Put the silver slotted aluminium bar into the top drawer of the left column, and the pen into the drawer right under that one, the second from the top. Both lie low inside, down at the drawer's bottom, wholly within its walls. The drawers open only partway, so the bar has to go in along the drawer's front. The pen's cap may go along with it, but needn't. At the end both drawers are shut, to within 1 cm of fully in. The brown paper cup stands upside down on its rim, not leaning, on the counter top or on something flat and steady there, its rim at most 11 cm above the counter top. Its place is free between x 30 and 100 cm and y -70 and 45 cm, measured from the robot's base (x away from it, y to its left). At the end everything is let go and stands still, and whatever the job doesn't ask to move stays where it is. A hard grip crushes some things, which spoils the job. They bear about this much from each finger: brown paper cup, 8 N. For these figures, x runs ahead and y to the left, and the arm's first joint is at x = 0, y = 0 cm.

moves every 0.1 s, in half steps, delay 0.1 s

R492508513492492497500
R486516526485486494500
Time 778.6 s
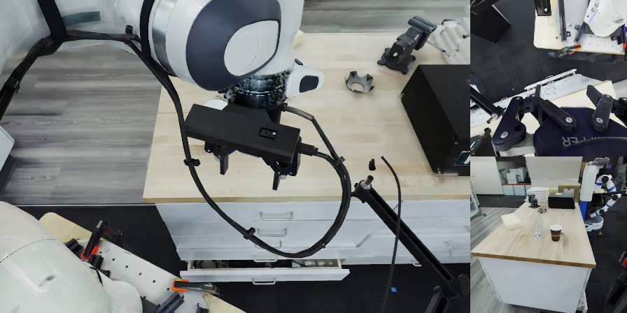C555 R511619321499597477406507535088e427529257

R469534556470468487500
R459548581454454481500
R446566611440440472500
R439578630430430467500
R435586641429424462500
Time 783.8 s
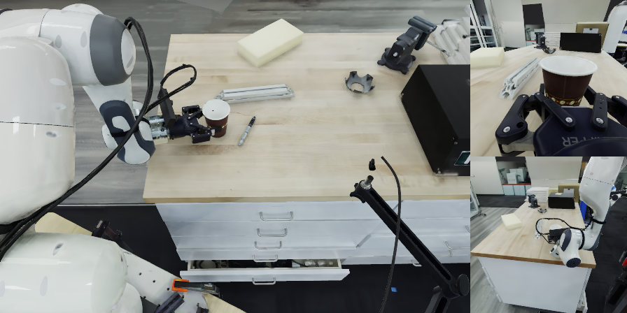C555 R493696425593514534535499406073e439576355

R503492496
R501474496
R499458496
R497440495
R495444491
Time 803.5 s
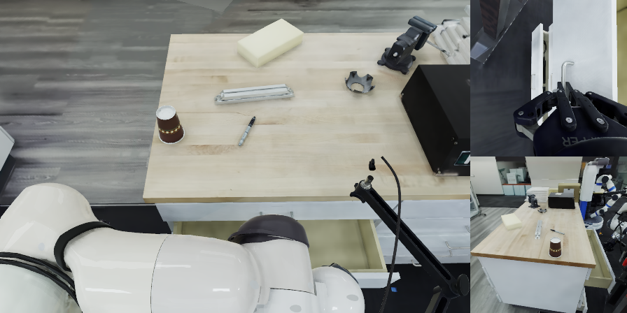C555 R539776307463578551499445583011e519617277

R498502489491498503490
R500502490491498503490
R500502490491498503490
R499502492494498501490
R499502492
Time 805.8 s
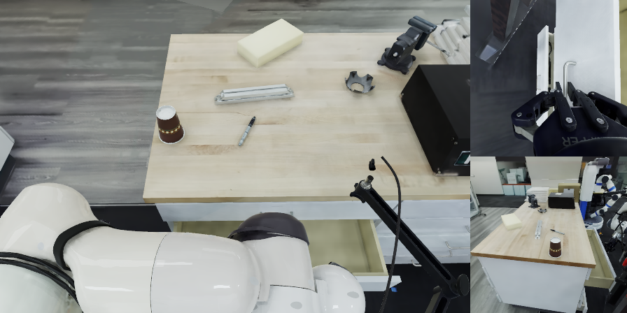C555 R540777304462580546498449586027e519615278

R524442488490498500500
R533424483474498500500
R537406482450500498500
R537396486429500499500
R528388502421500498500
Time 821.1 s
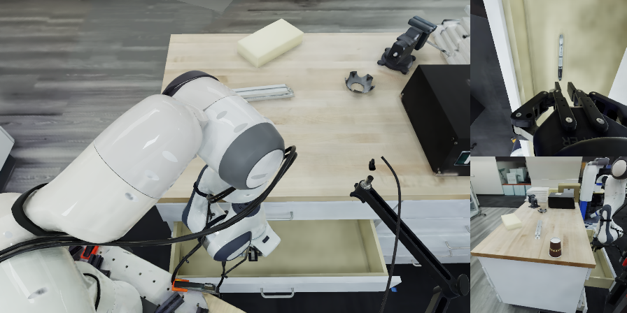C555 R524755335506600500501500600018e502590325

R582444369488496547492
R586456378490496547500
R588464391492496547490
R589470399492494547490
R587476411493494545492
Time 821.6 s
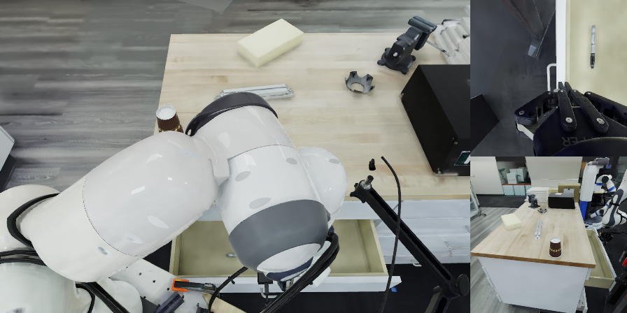C555 R541748309478597491503510600000e512581299

R584482418495494542500
R566514454511492532500
R547546487526494524500
R527578523546494517500
R515598543559496513500
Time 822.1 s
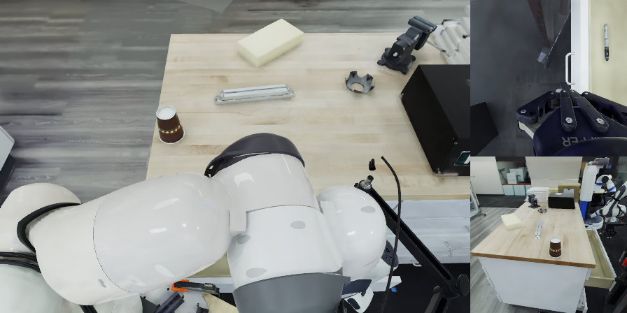C555 R553748300463593495499505600000e516589285

R514600553563496510500
R517594555564498508500
R518566553550498504500
R518538553536498502500
R514514549522498501500e499540492
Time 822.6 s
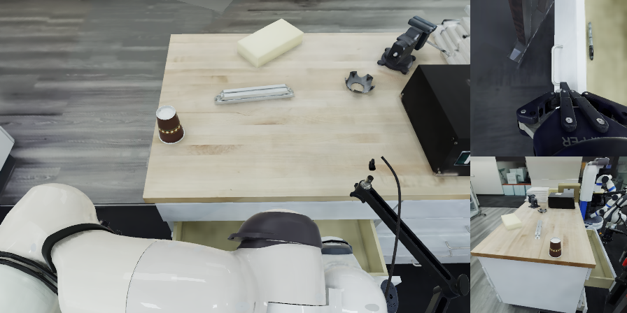C555 R554765307460589523499474597000e519606273

R513498547514496502500e501518508
R510490552512496502500
R508488562514496500500
R508490592523498498500
R505492620529500495500
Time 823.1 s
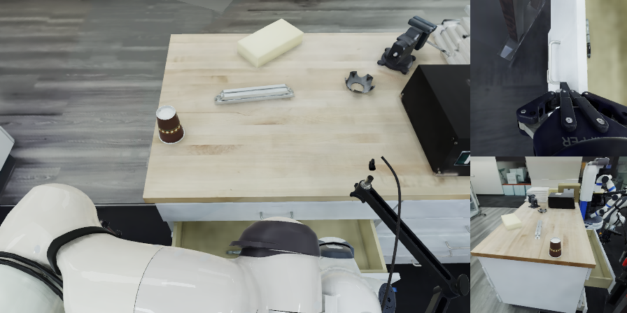C555 R555766312460587527499470596000e519611272

R505492647538502492500
R506494665542504489500
R505494669544504489500
R506494665544506489500
R506494651544506489500
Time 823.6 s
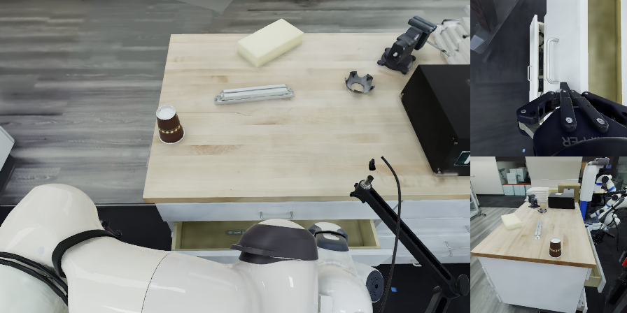C555 R554767336465583543499454589000e518616273

R507494637542506489500e490558498
R506494614538504490500e491550503
R509494595532504491500
R511494571522502491500
R514494555515500492500
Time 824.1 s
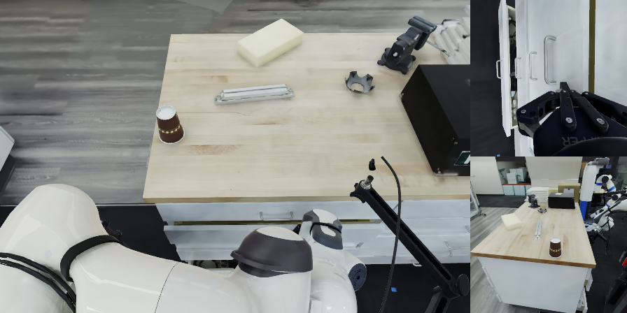C555 R553767355470575559501439579000e517624274

R513492547511498494500
R513490543509498495500e500504528
R515490535507498495500e502500527
R513490530505496495500
R512490524505496495500
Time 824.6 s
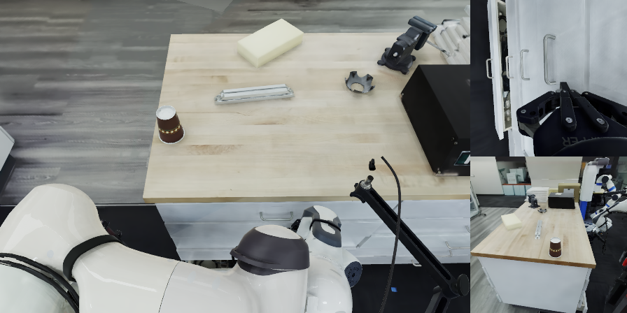C555 R553767359471573561502436577000e517626276

R513490518503496494500
R514490512505496495500
R513490510505496495500
R511490510503496496500
R506490511
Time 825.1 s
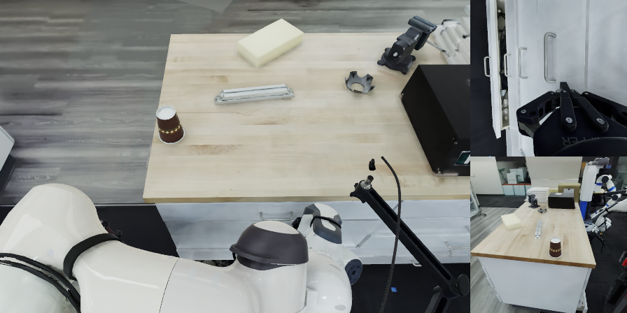C555 R554767360472574562499436577000e517626277

R502492511
R501492508
R499492508
R499492508
R499492508
R499492508
R499492508
R499492508
R499492508
R499492508
R498480489502498502514
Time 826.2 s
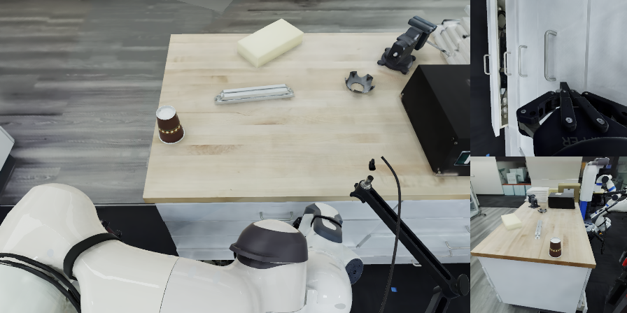C555 R555767361472574561499436577000e517625277

R499468469500498502506
R496446435499498504515
R491424403497496506507
R480408373497496508521
R469402351495496507512
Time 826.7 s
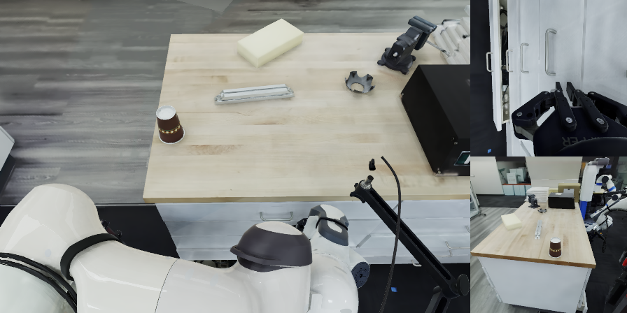C555 R559761354473574562498436576018e518619273

R451398377501494508517e494374412
R435396415507494507508e489384419
R421400477517496507506
R415404527523496506500
R420418546524498504500
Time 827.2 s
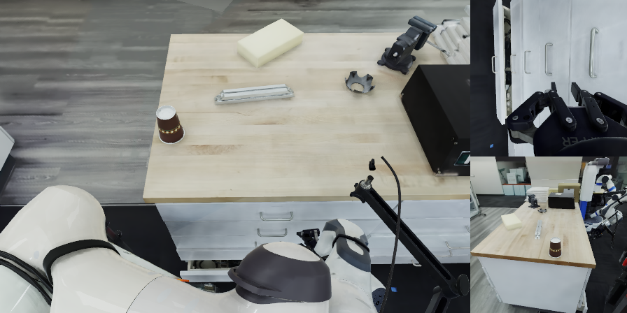C555 R555744346471568567499430571036e517606262

R431434542522498501500
R449460514512500500500
R465478492
R475490480
R479494476
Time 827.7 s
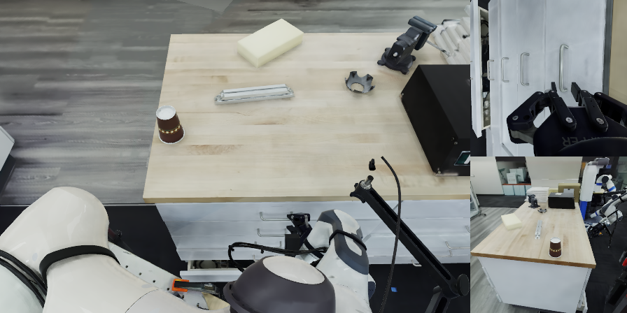C555 R548737354469561573498423563036e516604257

R483494477
R483494479
R486494484
R491494491
R494496497
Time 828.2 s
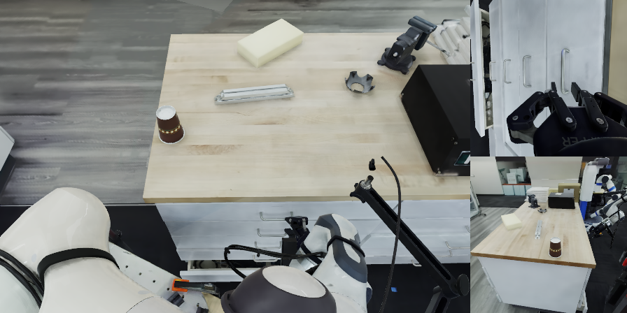C555 R546736351471561574499423564036e515603255

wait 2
R502504502
R502506500
R502506500
R502506500
R502506500
R502506500
R502506500
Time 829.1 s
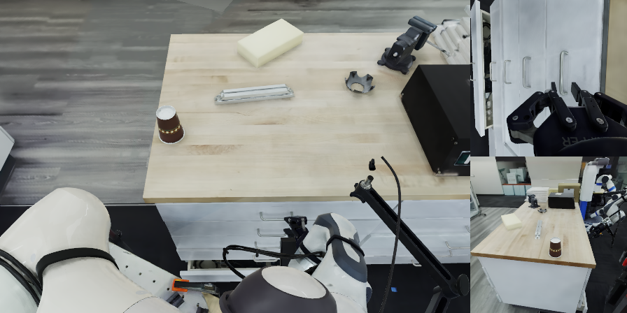C555 R546735351470561573498423564036e515602255

R497520516
R491534529
R488542539
R487546543
R493538531499502504493
R499530520499502504493
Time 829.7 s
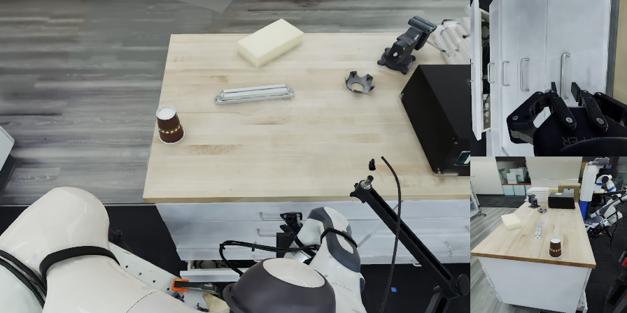C555 R543739357469562572497424564034e516605258

R505520509499504504488
R508514503500504502493
R505512505500504502473
R504510511500504502478
R502510511502504502481
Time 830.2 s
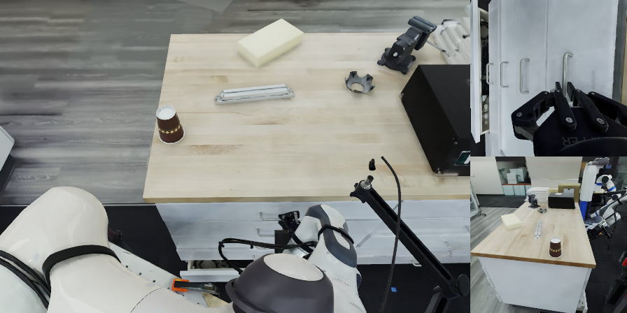C555 R543741358469562572497424565011e517606259

R503512509499504504489
R503512509500504502489
R503512509499504504489
R503512484497502504490
R504512462493502505490
R504512422485502506490
R504512383479500507490
R507512343472498508490
R508510313467498507490
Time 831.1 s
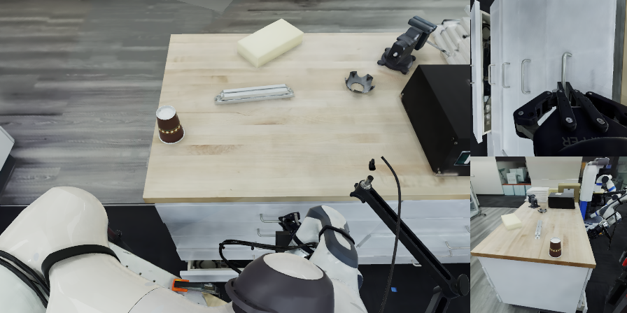C555 R543741353468563570498425567011e516604259

R508510297465498505490
R509510291463498504490
R508510301465498503490e487428492
R507510315467498503490
R507510339469498501490
